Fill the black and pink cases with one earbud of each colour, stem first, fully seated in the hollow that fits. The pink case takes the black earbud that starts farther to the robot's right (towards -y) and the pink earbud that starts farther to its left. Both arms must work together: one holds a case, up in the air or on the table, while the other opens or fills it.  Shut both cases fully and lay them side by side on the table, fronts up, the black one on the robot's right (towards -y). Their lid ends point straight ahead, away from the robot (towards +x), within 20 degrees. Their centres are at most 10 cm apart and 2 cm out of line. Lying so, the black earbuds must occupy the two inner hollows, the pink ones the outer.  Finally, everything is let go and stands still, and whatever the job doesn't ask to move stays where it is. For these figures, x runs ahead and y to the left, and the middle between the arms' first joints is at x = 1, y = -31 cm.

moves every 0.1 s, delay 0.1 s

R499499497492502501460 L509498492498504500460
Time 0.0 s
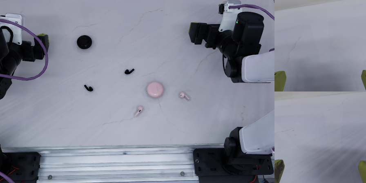C566 R551654378477542588597517518095 L414660368502543590599510493095

R498498494485504502460 L517496484495509500460
R498495490480506502470 L526495475494511500468
R496489489480506502490 L535493469494512499489
R497494487482506502495 L532500471494511500494
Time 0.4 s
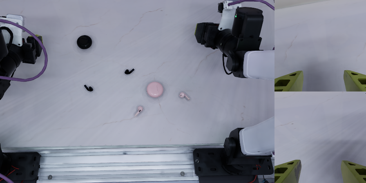C566 R550654376478554581597521512047 L420657363508545589598510486045

R498502481480506502500 L530506469492509500500
R498503478479507501500 L529508467492508500500
R497498479482506501500 L529506467493507500500
R496493480483506501500 L527504467494505499500
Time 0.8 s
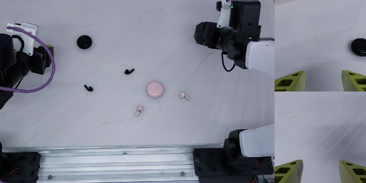C566 R549656370481569570597524503047 L432657354520550584595509471045

R497493478483507501500 L525505468494503500500
R497494478483507501500 L523506468494502500500
R496494476482507501500 L522507468494502500500
R496494474482507501500 L521508468493502500500
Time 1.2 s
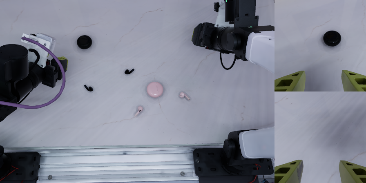C566 R548657365482578559597525496047 L442657345528553580593507463045

R496493474483506501500 L520508470494501500500
R496494472482506501500 L520508470494501501500
R496495471481507501500 L520508470494501501500
R495494473482506501500 L518506474495501500500
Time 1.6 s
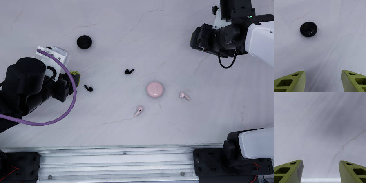C566 R545657358483588544596525486047 L453661334535559573588505454045

R494497469479507501500 L518508477495503499500
R494500464476507501500 L520511478494505498500
R495502470479506500500 L514510485495503499500
R495503466477506501500 L507506493
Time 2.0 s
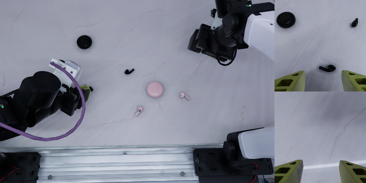C566 R544656351484594530594523477047 L460665325540564566584503446045

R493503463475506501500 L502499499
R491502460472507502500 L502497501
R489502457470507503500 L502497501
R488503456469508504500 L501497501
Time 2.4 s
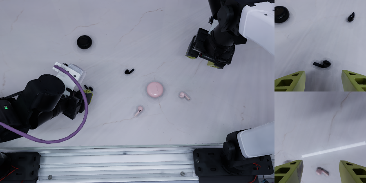C566 R543658345486598514593518468047 L460665325540565565585502447045

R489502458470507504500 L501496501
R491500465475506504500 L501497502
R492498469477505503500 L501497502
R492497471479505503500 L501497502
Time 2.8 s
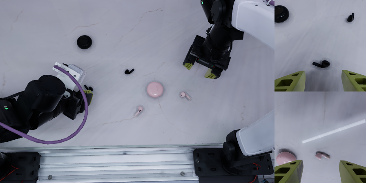C566 R541662337484598492590511459047 L460665325539564566585501448045

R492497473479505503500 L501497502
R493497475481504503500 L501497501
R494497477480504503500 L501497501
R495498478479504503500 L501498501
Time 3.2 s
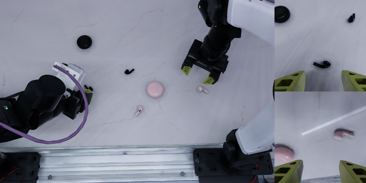C566 R539663333482596480589507454047 L460665325539564566585501448045

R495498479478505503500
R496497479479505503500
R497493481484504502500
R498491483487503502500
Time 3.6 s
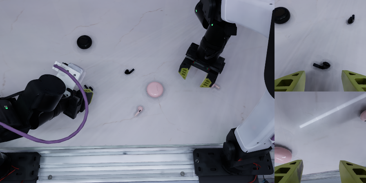C566 R538666331480593470588503452047 L460665325539564566585501448045

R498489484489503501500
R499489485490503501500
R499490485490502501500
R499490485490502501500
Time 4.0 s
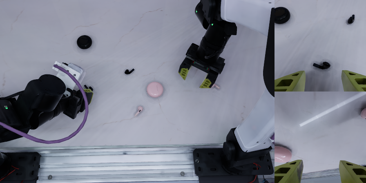C566 R538666331479593468587503451047 L460665325539564566585501448045

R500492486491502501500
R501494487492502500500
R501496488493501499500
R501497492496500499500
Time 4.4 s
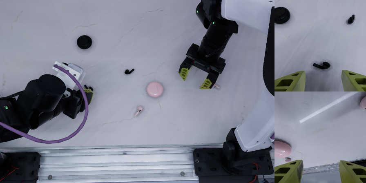C566 R538664328478590463586501450047 L460665325539564566585501448045

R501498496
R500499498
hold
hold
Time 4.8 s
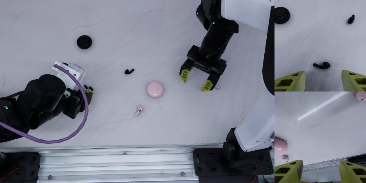C566 R538664327478589461586499450047 L460665325539564566585501448045

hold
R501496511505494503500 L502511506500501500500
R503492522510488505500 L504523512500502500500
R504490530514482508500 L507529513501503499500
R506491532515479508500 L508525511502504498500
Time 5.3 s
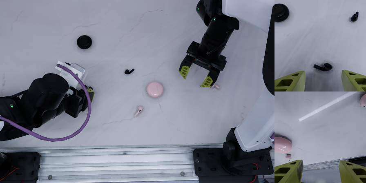C566 R537662331477591465589505454047 L460670327537566565586502449045

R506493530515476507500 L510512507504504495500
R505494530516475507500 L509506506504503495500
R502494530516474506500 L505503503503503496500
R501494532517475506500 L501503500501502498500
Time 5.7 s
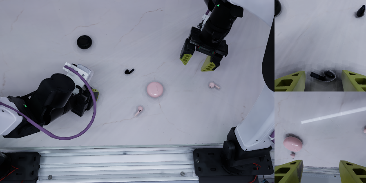C566 R537657341474593475595520476047 L463675330539565566585502447045

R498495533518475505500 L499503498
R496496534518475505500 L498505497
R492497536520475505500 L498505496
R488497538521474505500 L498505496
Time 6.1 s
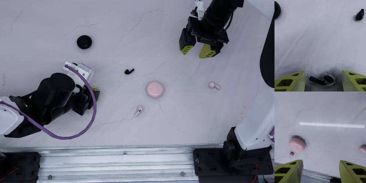C566 R535654348473594481596527496047 L463674331540564566585501448045

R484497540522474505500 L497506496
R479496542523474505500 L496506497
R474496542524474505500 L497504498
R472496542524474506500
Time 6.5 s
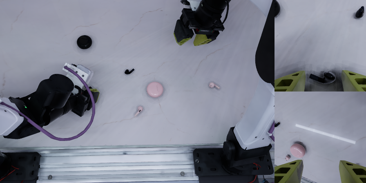C566 R531652356471595489593531522047 L463675330540564566585501447045

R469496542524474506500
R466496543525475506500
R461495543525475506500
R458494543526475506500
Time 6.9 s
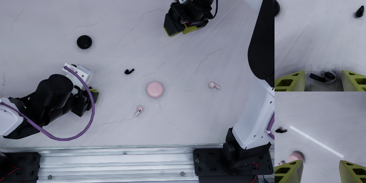C566 R523651363469595497584529546047 L463675330541564566584501446045

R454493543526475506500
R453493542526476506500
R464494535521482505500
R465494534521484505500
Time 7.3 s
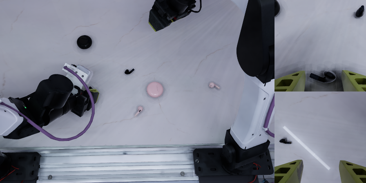C566 R510650370464593506568522570047 L463675330541564565584501446045

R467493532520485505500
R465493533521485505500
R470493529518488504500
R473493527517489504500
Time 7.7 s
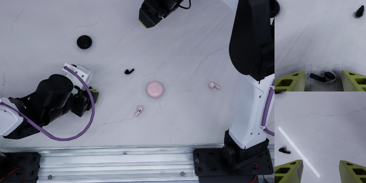C566 R503649373461592510559516579047 L463675330541564565584501446045

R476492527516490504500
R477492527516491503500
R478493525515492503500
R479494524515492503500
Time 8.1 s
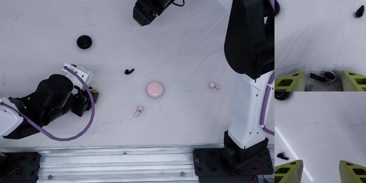C566 R500648375460591512554513583047 L463675330541564565584501446045

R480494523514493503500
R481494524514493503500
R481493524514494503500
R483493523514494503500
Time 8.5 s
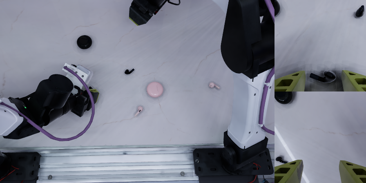C566 R497648376458590513550510586047 L463675330541564565584501446045

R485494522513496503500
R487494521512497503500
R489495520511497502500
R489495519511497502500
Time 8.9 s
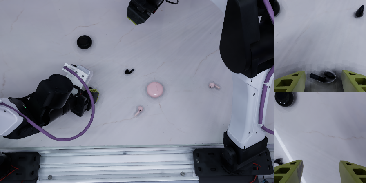C566 R495648376458589515548509587047 L463675330541564565584501446045

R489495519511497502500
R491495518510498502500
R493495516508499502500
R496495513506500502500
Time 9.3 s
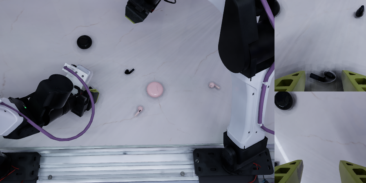C566 R493648378456588518546505589047 L463675330541564565584501446045

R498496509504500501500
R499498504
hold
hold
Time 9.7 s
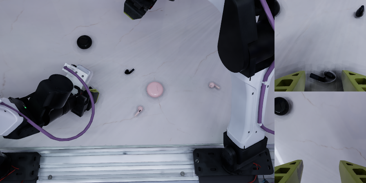C566 R492646381455587522545501589047 L463675330541564565584501446045

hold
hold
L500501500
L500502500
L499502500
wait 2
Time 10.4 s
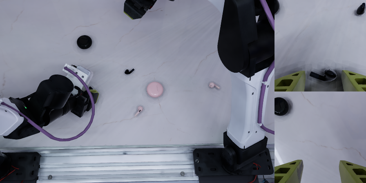C566 R492646381455587522545501589047 L462676330540565565584502446045

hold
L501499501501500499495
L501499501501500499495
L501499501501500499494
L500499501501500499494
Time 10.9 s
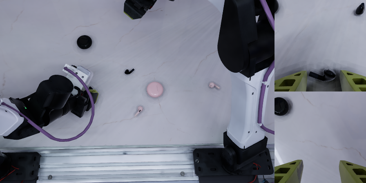C566 R492646381455587522545501589047 L463676330541564565584501446040

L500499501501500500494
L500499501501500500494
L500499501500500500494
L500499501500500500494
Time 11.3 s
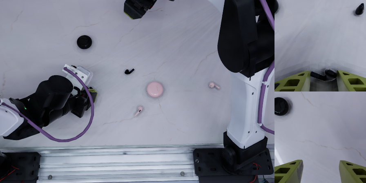C566 R492646381455587522545501589047 L463676330541564565584501446032

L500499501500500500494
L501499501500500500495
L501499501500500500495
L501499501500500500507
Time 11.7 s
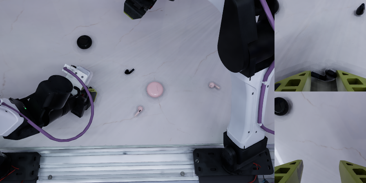C566 R492647381455587522545501589047 L462676330541564565584501446031

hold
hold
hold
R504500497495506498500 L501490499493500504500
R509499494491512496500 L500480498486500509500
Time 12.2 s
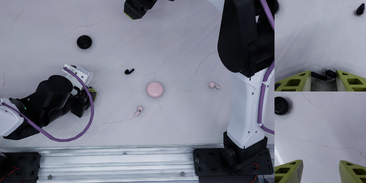C566 R493647381455587521546502589047 L462676330541564565584501446031

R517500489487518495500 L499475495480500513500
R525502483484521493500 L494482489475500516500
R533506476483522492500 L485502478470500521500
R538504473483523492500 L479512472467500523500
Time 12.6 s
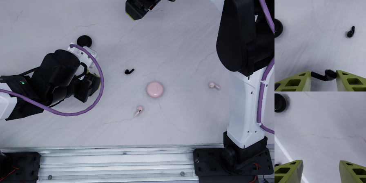C566 R497648378464592515560510580047 L467663334536575555584500446031

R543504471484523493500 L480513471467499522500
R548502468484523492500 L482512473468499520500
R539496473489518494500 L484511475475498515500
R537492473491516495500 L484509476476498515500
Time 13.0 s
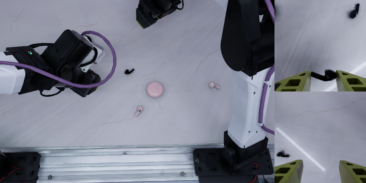C566 R506652373472596507574517566047 L465663330523590536583501444031

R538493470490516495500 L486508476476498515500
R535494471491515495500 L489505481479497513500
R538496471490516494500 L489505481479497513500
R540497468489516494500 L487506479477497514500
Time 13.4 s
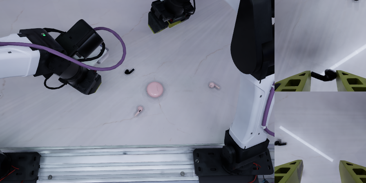C566 R515653367477597502583519553047 L464664328513597520583500444031

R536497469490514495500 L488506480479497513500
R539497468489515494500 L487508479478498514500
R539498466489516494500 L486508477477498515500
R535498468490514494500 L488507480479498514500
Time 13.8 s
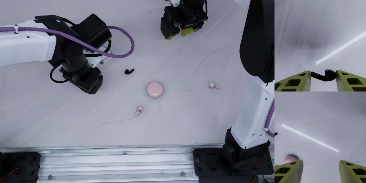C566 R526655361481598494591520537047 L464666326503600502584499445031

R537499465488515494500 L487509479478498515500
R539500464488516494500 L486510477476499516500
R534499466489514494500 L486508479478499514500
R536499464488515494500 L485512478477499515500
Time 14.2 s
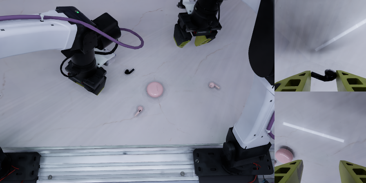C566 R535658356484598487596519523047 L464669325494599488584498446031

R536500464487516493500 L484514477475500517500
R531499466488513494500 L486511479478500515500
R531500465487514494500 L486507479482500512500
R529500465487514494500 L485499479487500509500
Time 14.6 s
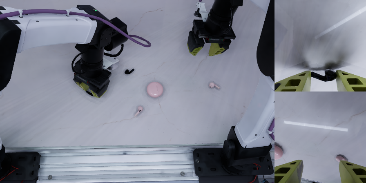C566 R545660350485597479598516507047 L464675324485595473584498447031

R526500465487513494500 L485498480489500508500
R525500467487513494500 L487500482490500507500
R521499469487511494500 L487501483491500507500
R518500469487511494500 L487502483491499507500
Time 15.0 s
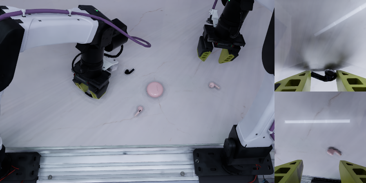C566 R552662346486595474599513493047 L463675323484595471584498446031

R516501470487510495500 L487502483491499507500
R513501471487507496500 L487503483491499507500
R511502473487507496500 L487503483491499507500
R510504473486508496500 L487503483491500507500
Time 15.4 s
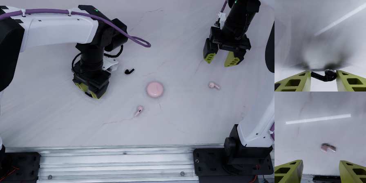C566 R556663344486595471598509483047 L463675323484594471584498446031

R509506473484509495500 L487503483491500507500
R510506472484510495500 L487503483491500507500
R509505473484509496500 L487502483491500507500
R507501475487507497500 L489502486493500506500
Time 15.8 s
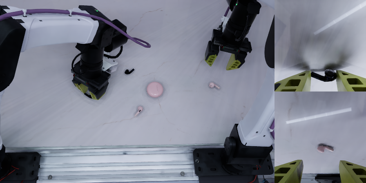C566 R558666343486593466597506475047 L462675321483593468585497447031

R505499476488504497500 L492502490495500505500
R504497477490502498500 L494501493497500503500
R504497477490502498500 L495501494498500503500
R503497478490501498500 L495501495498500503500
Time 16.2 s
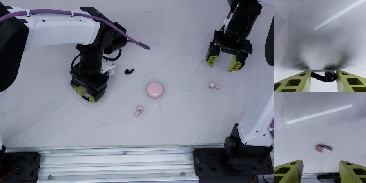C566 R558666343486592465596504472047 L461676320481592465585498447031

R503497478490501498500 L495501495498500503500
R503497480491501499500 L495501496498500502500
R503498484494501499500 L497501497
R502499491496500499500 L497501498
